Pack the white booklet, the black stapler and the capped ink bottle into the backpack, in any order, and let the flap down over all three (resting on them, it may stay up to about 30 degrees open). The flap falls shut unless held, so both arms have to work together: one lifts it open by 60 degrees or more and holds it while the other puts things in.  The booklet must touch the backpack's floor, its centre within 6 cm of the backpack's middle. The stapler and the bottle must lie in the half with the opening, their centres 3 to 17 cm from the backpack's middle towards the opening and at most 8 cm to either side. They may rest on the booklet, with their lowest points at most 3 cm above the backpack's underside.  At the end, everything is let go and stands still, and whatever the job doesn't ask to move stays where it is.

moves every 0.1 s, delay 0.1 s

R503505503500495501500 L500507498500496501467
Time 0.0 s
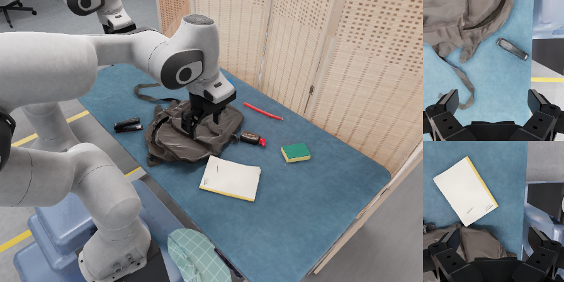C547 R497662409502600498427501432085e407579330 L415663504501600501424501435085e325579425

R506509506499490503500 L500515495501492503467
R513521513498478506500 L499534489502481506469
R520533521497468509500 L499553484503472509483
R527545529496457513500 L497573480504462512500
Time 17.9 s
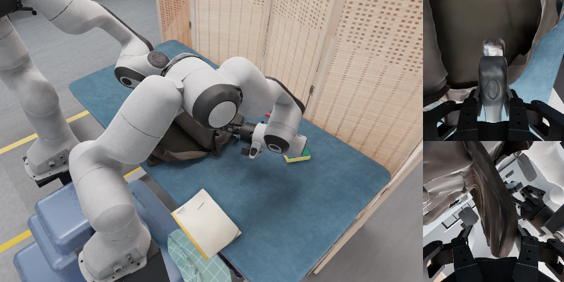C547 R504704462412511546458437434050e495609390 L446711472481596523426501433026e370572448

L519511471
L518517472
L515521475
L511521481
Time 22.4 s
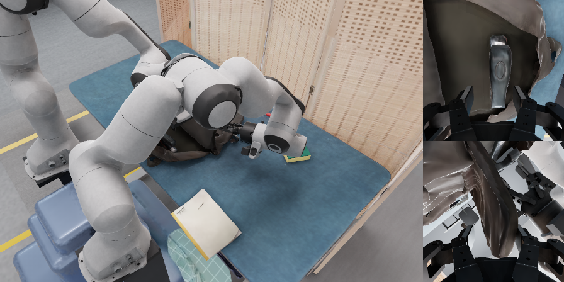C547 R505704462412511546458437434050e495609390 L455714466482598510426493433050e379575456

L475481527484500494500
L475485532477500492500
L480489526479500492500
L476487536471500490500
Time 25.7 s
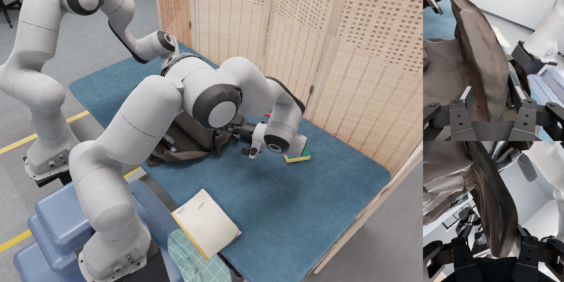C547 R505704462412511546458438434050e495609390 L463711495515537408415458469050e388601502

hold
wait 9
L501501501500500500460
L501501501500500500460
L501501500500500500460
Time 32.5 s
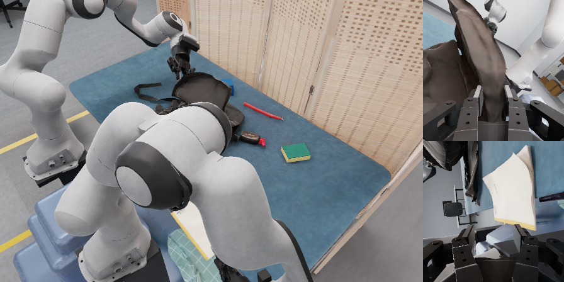C547 R505716339458532585514595471042e489595332 L471687506511522403422441478025e389606506

R501537503500496500500
R500550504500495500500
R500554504501495500500
R500545503501497500500
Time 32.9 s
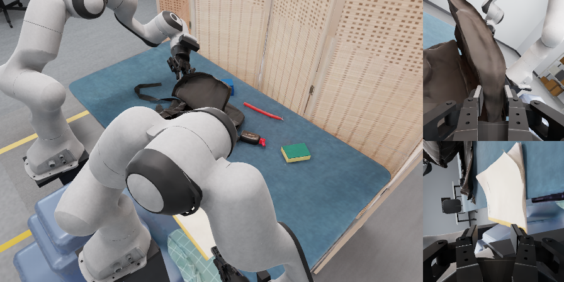C547 R504725341454533583515595471042e493600331 L471687506511522403422441478025e389606506

R499538506
R499530508500500499500
R500524509
R501518511
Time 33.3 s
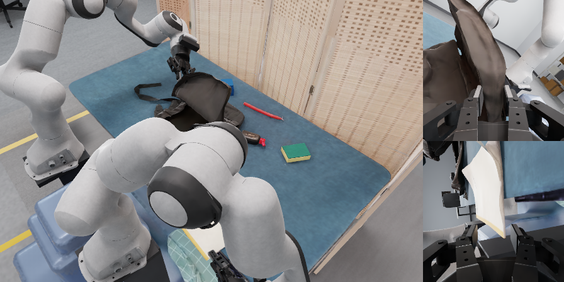C547 R502734343451531581514595472042e498606330 L471687506510522403422441478025e389606506

R501514512500502497500
R500512513500502497500
R499511513500503498500 L500502501
R497510513500503498500 L500502501
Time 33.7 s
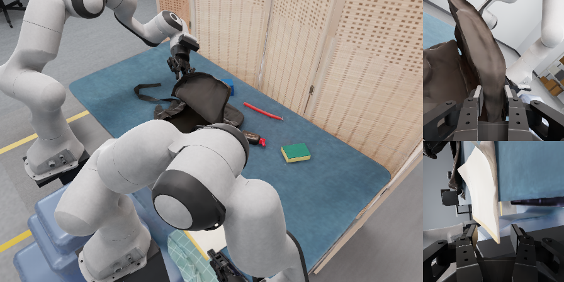C547 R502736345450531581515595473042e499607330 L471686506510522403422441479025e389606506

R497510513500503498500 L500502501
R496510514500503498500 L500502501
R498510512499503498500 L500502501
R499509510499503498500 L500502501
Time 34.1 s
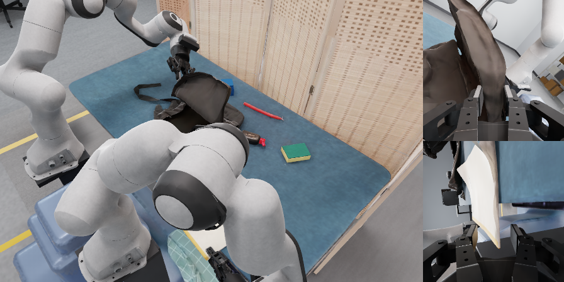C547 R500737347450531581515595473042e499608331 L471686506510522403422441479025e389606506

R500508508499503498500 L500502501
R501507507499503498500 L500502501
R501506506499503498500 L500502501
R502506506499503498500 L500502502
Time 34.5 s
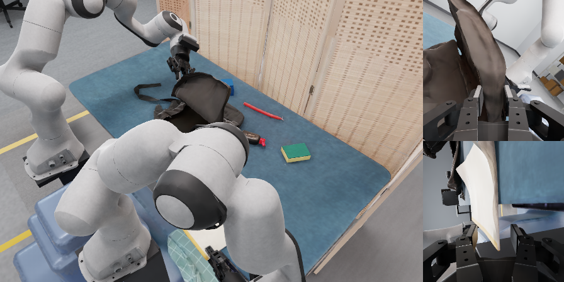C547 R500737348451531581515595473042e499608331 L470687505510522403422441479025e389606506

R500505505500503498500 L500501502
R500503503 L501501502
R499502501 L501501502
L501501502
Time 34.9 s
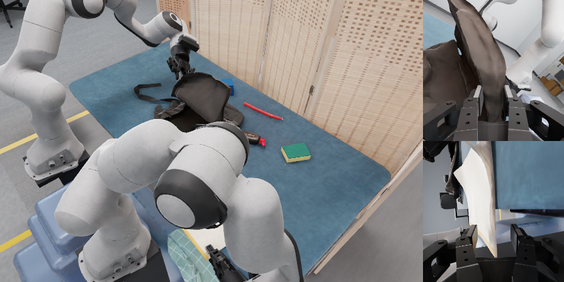C547 R500739349453532582516595472042e499608331 L470687505510522403422441479025e389606506

L501501502
L501501502
L501501502
L501501502
L501501502
L501501502
L501501502
L501501502
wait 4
R501499500500499501460
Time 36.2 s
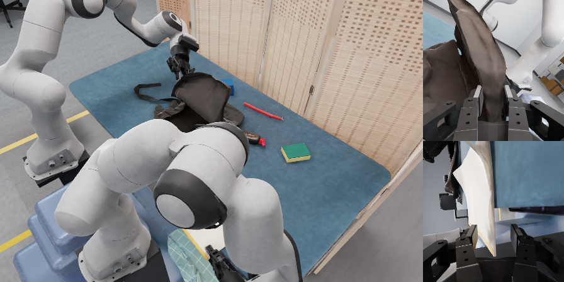C547 R500739349453532582516595472042e499608331 L470687506511522403422442478025e389606506

R501499500500499501460
R501499500500499501460
R501499500500500501475
R501501499499500500488
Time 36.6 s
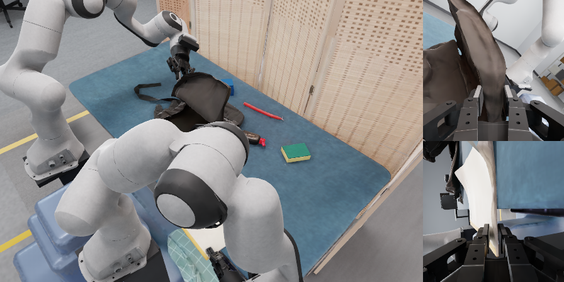C547 R500737350453530583515595474010e499607331 L470687506511522403422442478025e389606506

R501505497497500499490
R502505497497500499491
R502505497497500499491
R502505497
R502505497
R502505497
R502505497
R502505497
R501504497
R501499497
R502494497
R501484497
R501474497
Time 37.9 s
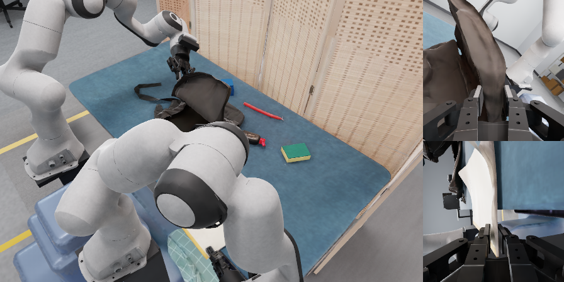C547 R500737350453530583516595474009e499606332 L471687506511522403422442478025e389606506

R501461498
R499450500
R503447511499499502492
R505445523501498503493
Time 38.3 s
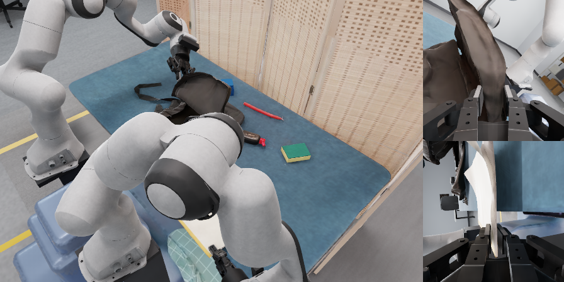C547 R503729349454534582517594471007e495601334 L471687506511523403422442478025e389606506

R512452543504497505493
R519462559505496506494
R527472573506497507500
R530476580507497508500
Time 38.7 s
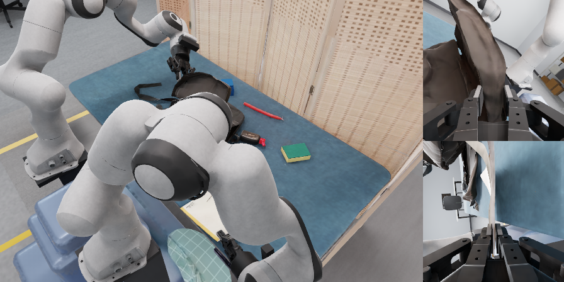C547 R511720362452531582515595473004e492596339 L471687506511523403422442478025e389606506

R531477579508497509500
R533478574508497509496
R528483568508497509496
R522488564508498508496
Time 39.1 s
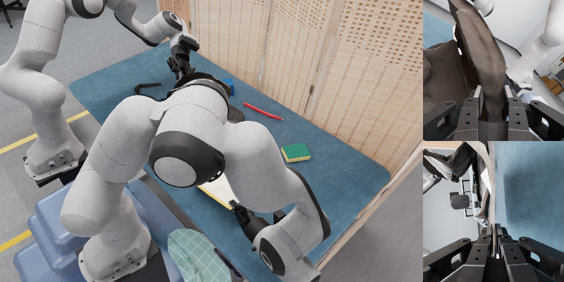C547 R520716386448526582511597477004e495597346 L471687506511523403422442478025e389606506

R510495559507499508496
R501499556507499508496
R490501553505500507496
R484502551504500506496
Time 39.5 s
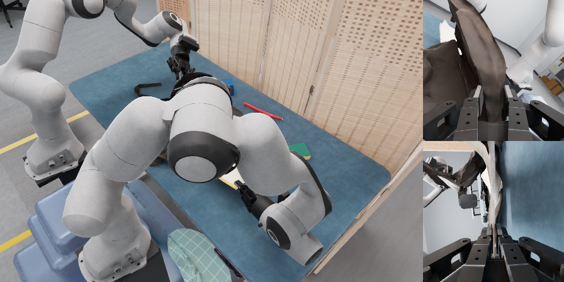C547 R523717403446519582507598481004e498600352 L471687506510523403422442478025e389606506

R475499550503500505496
R467496550502500504496
R459494549502500504496
R455493549501500504496
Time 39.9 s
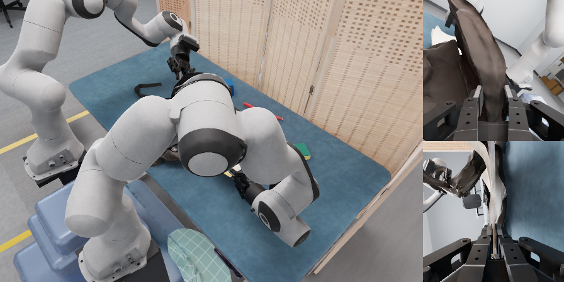C547 R516720419445517582504598482004e499602357 L471687506510523403422442478025e389606506

R454491547501500503496
R454490546500499502496
R456489544
R459488543500499501496
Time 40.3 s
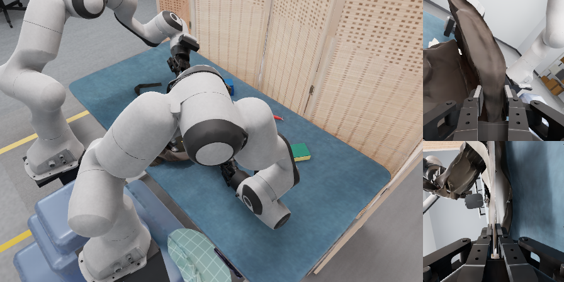C547 R505723433444516581500598480004e498601363 L471687506510523403422442478025e389606506

R463488540500498501496
R466489538
R470490536501498501496
R472491535501498502496
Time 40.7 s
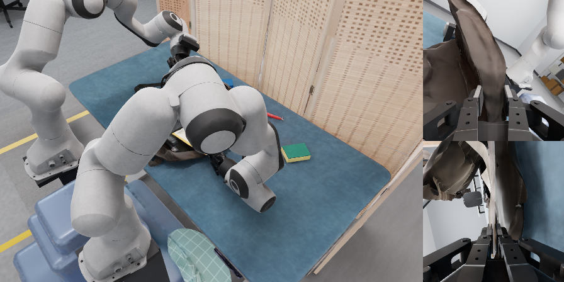C547 R495724446442517580500598479004e497601369 L471687506510523403422442478025e389606506

R475492531
R478494528
R482496523
R485498520
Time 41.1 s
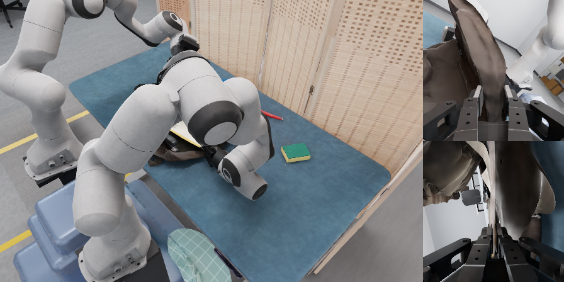C547 R489724455441518579500598478004e496601374 L471687506510523403422442478025e389606506

R488497515
R491496512
R494494508
R497493506
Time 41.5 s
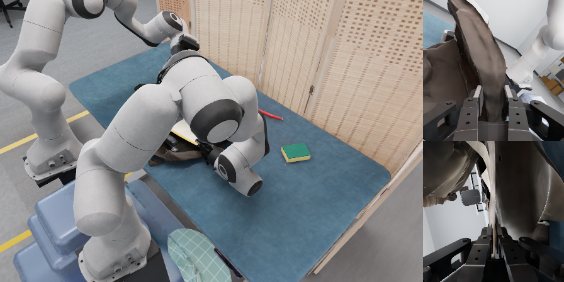C547 R487725457441518579499597477004e496602376 L471687506510523403422442478025e389606506

R498492505
R498492505
R498492505
R498492505
R498492504
R499493503
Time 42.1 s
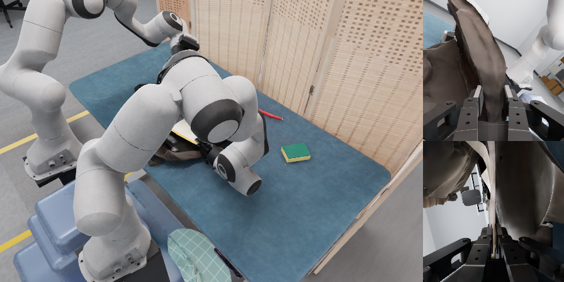C547 R486725458441518579499597478004e496602376 L471687506510523403422442478025e389606506

R500494501
R501496499
R501497498
R501499498
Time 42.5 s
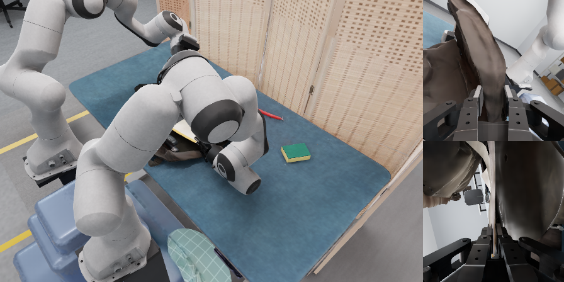C547 R486724459441516579499598480004e496602375 L471687506510523403422442478025e389606506

hold
R498500500
R497501500
R498501500
R498501499
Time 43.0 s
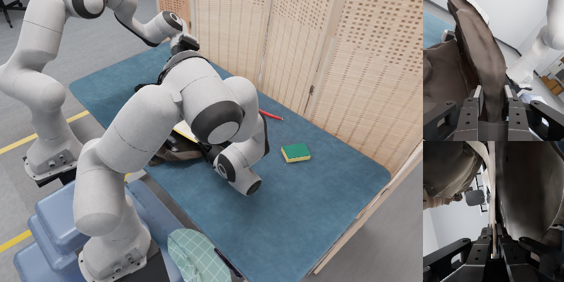C547 R486723459441515580498598480004e496602375 L471687506510523403422442478025e389606506

hold
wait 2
R499500500498500498540
R498500501497500496540
R497499504493501492540
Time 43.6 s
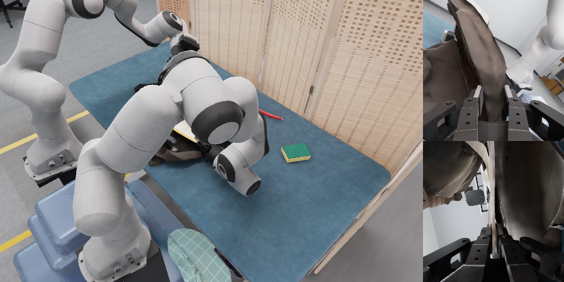C547 R486723459441515580498598480016e495601375 L471687506510523403422442478025e389606506

R496498506490501487540
R494498508486502482540
R493500507483502479530
R494502504481502478518
